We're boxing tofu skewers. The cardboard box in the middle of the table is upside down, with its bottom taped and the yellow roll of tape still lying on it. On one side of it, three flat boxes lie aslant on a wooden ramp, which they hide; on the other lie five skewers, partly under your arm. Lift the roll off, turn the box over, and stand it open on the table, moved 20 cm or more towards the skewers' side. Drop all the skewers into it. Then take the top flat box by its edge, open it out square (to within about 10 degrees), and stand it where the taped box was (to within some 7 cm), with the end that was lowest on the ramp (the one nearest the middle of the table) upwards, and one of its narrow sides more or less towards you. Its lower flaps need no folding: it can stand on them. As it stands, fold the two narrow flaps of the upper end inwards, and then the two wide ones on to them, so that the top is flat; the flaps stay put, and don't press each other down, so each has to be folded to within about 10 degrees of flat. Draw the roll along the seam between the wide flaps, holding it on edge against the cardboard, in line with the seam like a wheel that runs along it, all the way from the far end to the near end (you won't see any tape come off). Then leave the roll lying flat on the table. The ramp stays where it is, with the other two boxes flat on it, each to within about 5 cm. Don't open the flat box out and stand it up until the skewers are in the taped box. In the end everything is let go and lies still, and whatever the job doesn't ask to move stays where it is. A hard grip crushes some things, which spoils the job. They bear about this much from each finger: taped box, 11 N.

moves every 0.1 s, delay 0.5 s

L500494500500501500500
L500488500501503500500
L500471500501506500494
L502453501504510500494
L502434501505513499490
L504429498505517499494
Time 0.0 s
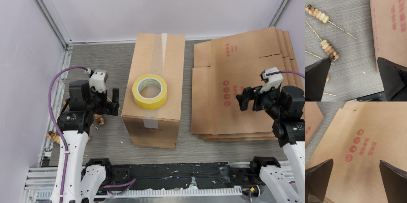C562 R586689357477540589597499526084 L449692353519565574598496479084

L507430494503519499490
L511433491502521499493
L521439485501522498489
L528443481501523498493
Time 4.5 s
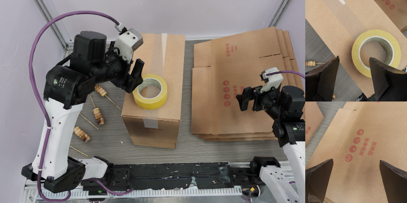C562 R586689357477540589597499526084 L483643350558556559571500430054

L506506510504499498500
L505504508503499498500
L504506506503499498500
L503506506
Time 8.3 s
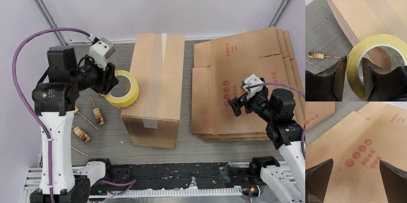C562 R576692358458535584580471552084 L463651353554551567578500437026

R478497503513483493500 L495514486505513493490
R477496502513483493500 L508523488503516493490
R477495502514483493500 L514526488502516493490
R477494502514483493500 L514527489502513493490
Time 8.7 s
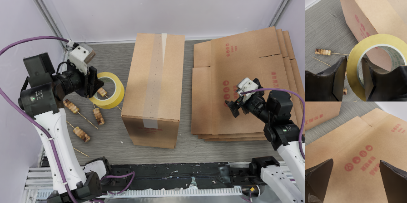C562 R573693358452533581572462558084 L451653352554547570579501439026

R478494502514483494500 L514526491503512494490
R478494501514483494500 L516529491503511494490
R481494500512486496500 L515515493505509494490
R480494499512486496500 L514514495505508495490
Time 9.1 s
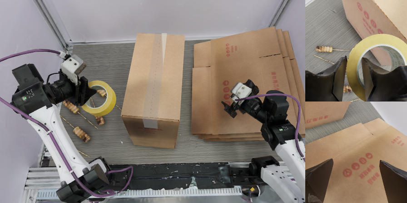C562 R569694359444530577562452563084 L444661349558547567575501434026

R480495499513486496500 L513516496505508496490
R478495500514485495500 L513526495503508496490
R481495499511487496500 L513517496503507495490
R481494499512487496500 L511518496503507496490
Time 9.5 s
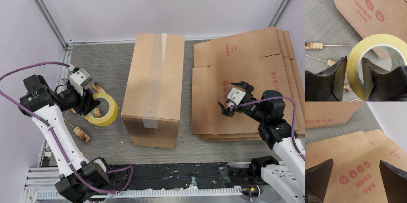C562 R565694360437527573550443565084 L444676347563550559569498428026

R481494499513486497500 L510520497503507497490
R479495499514485496500 L511530495501507497490
R482497498511487497500 L511521495500506496490
R481495497512487497500 L510521496500506497490
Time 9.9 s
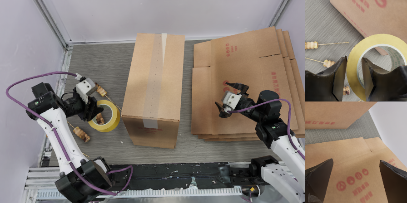C562 R561695360431525568541436565084 L445687345565552556565499424026

R480494497514486497500 L509523496500506498490
R478495497514485497500 L510533495498507497490
R481497497512487498500 L509525494498506496490
R482495496512487498500 L508525496498506497490
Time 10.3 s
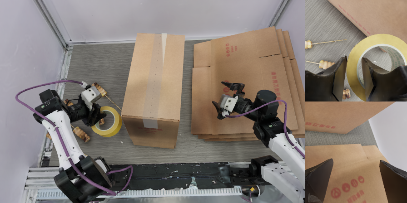C562 R557696361426523564532429562084 L446698344567553552561500421026

R481494496514487498500 L508526497499506498490
R479495496514485498500 L509535495498506498490
R482496496512487498500 L510526495497505496490
R481496496513487498500 L508526496498505497490
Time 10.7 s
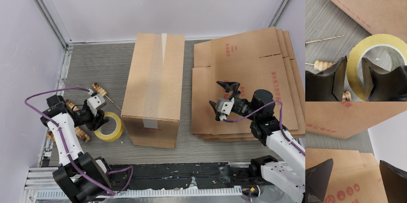C562 R554696362422520559524423559084 L446708343568555548557502418026

R479495495515485499500 L507526498499506497490
R479496495515485499500 L509528496498506497490
R477498495517484498500 L509525494497505496490
R474495494520482498500 L509518496498504497490
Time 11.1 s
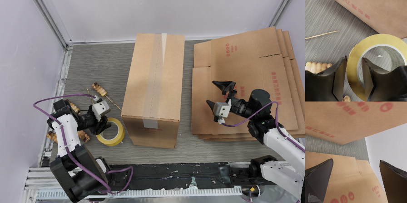C562 R550696362417518553516417553084 L446720342568558544553502415026

R471494494522480499500 L508507498499503496490
R471494494523480500500 L509501498498502495490
R472491494524480501500 L509496496498501494490
R474487494524481502500 L510494495497501493490
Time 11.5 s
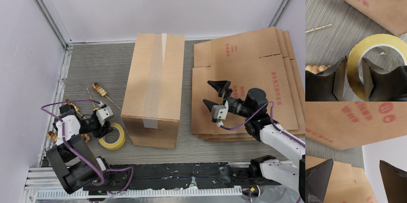C562 R546697363413515547510412546084 L447731341569561539548502412026

R477484494522484502500 L511494493496500492490
R480482495520486502500 L511494493496500492490
R481480496519488503500 L511494493496500492490
R482481498518488503500 L511494493496500492490
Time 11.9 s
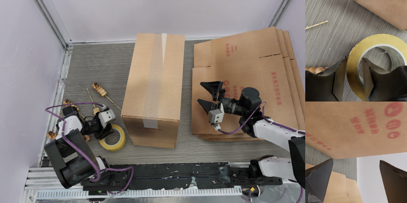C562 R541700364408512537502407536084 L446735342568562539546505411026

R483485499516489503500 L510494495497500493490
R484486498514490503500 L508494497498500494490
R484486498514490503500 L505494499499500496490
R487486497511492502500 L502496501
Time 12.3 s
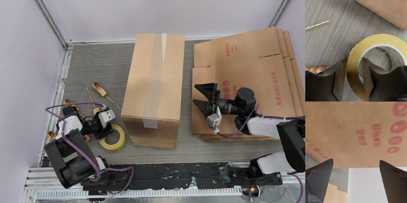C562 R535701363404507525498402521084 L446735342568562539546505411026

R490486498509493502500 L500497502
R492487498507495502500 L498498504
R493489498505496501500 L498499503
R493491499504496501500 L498499502
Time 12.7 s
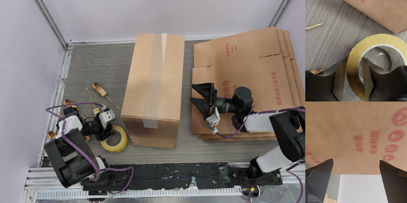C562 R532701363402504519498401510084 L448735340571560536546500411026

R493492499503496501500
R494493499502497501500
R497497499
hold
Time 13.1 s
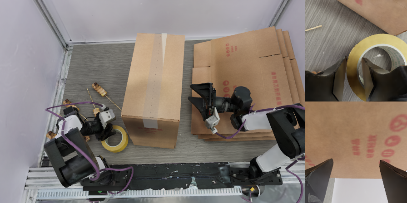C562 R531700363401502516499400505084 L449734340572559536546498411026

hold
hold
hold
L499504500
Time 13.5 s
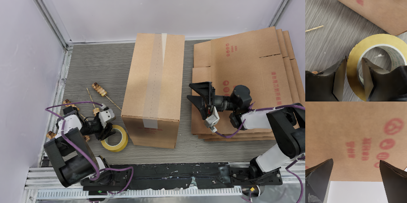C562 R530697363401501514499400502084 L449734340572559536546499411026

L499508500
L500513500
L499518500
L500520500
L501521497
L501515497501500501528
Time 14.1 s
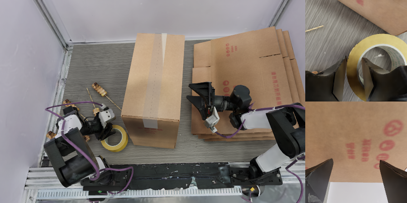C562 R529697362401501513500400501084 L449734340572559536546499411026

L501512496501500501529
L502511496501500501527
L500512495
L499513494499501503500
